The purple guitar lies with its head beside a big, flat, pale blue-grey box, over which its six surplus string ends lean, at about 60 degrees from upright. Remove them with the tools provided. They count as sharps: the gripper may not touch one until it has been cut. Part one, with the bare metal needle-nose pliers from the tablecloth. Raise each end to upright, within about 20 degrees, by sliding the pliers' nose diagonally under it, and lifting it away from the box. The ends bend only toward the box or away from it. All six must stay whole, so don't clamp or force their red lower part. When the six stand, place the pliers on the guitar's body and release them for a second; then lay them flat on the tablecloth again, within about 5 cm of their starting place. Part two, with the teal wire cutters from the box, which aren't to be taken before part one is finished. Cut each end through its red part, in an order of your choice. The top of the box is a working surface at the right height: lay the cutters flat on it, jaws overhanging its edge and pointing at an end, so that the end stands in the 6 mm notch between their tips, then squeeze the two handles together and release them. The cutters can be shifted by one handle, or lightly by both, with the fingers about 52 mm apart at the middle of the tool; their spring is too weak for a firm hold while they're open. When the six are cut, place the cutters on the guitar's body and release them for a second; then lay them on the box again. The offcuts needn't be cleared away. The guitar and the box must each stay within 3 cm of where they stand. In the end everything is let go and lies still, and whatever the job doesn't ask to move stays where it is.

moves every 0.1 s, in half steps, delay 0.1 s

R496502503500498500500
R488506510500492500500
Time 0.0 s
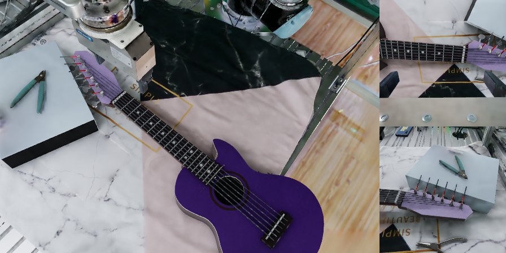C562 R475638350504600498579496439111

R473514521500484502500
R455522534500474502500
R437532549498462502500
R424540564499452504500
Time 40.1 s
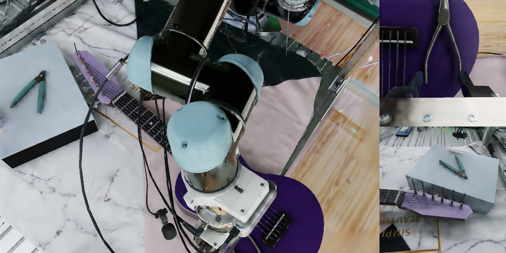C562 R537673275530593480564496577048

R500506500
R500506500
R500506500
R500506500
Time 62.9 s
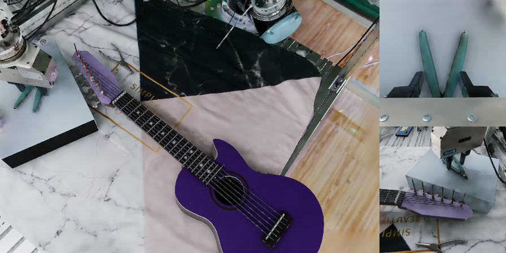C562 R415674362500600500599500484042

R502498498500500500482
R500498498500500500483
R500498498500500500483
R500490498
R500484500
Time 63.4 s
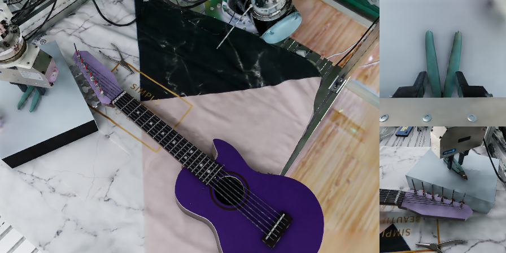C562 R416673362500600500599500484038

R502486512500516500490
R504488524500532500490
R504492526500532500490
R504494534500540500490
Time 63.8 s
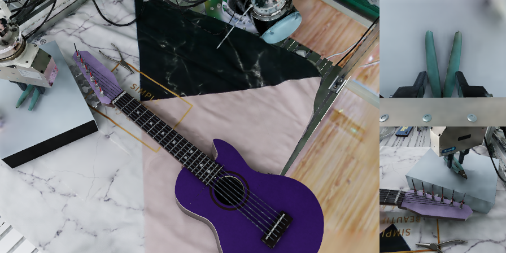C562 R416672362500600501598500479038

R507498539500546500490
R504498534500538502490
R504500538500544502490
R505500540500548502490
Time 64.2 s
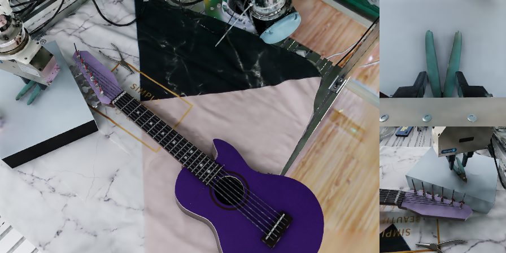C562 R417672366501600501593500462038

R504500534498540502490
R504500538498544500490
R504498538498546500490
R503498532500538500490
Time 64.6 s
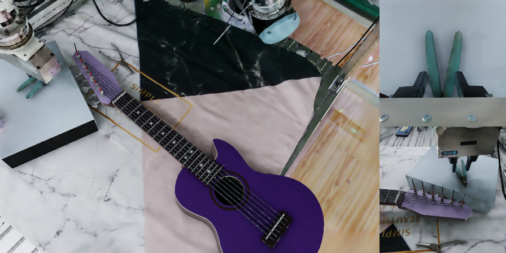C562 R417672370500600501586500448038

R504498534500540500490
R506500534500540500490
R506500534500540500490
R504500534500540502490
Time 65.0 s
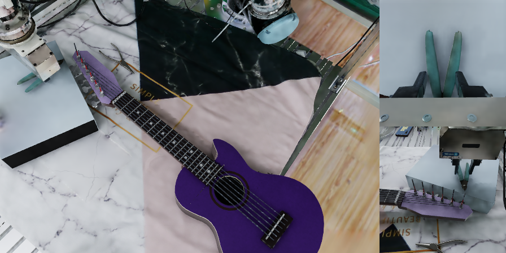C562 R418672374501600500574500433038

R503500532500538502490
R503500530500534502490
R503498528500532500490
R502498522500524500490
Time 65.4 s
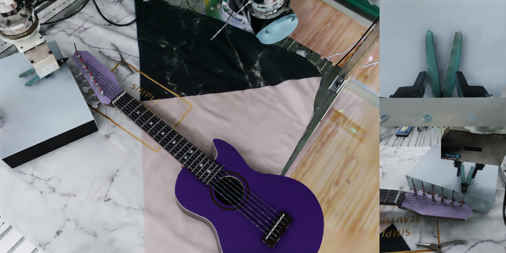C562 R419672377500600501562500422038

R505500519500516500490
R507502515500510500490
R510504512
R510506510
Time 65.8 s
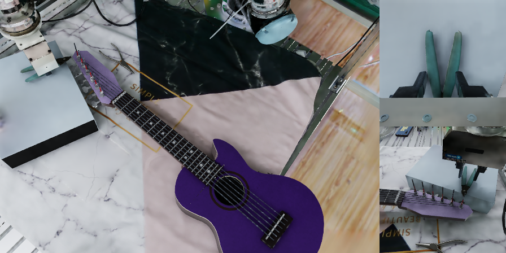C562 R420672379501600501556500417037

R508504509
R503504508
R501504506
R501504504498500502514
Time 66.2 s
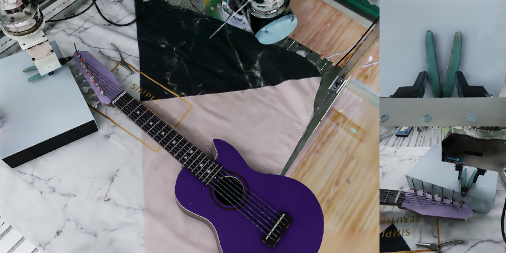C562 R421673380501600501555500417037

R499504504498500502514
R498502502498500500512
R498502502
hold
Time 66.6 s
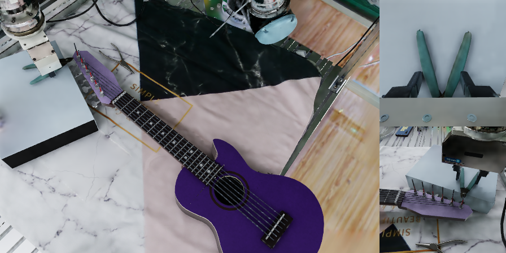C562 R421673380500600500555500417050

hold
R500496502
R500490502
R503490504503500495500
R505490503507500491500
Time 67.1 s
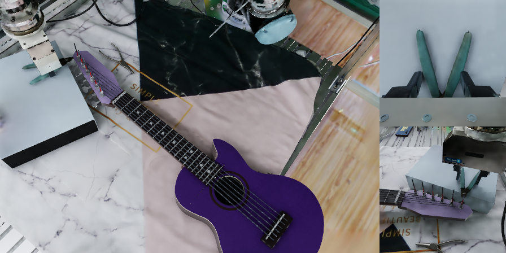C562 R421673381501600500555499417050

R505492503509500490500
R505498503507500493500
R507500503505500495500
R507500503
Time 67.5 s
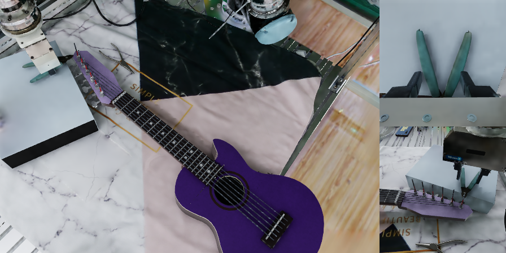C562 R421672381504600502555500417050

R506500501
R504500501
hold
hold
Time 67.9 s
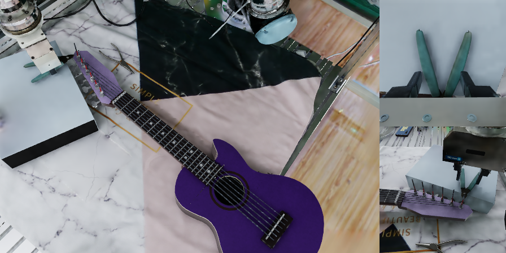C562 R422672382505600503555500417050

hold
R502500502
R505500505
R507500507
R512500510
R512498512
R515498514
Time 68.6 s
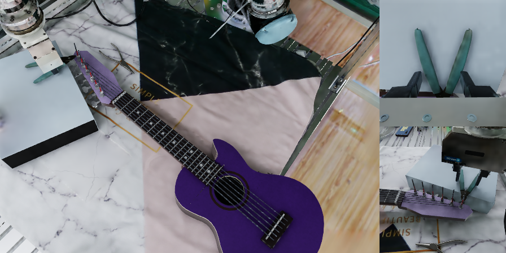C562 R423672382505600504555500417050

R512500510
R507504507
R503504506500500500469
R501504504500500500469
